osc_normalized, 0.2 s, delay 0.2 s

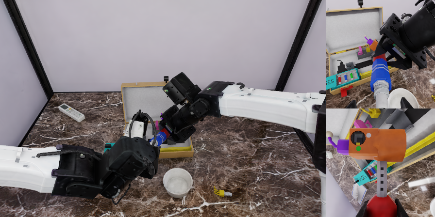R 323 -5 144, 33 45 -83, -55 -63 -55, 30. L 214 43 199, 82 -34 -45, -33 -94 10, 54. Camera -169 -1 663, 76 0 -65, 0 -100 -1

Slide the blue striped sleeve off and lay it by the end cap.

[0.000, 0.000, 0.000, 0.000, 0.000, 0.000, 0.63, 0.024, -0.015, -0.012, 0.005, 0.000, 0.012, -0.14]
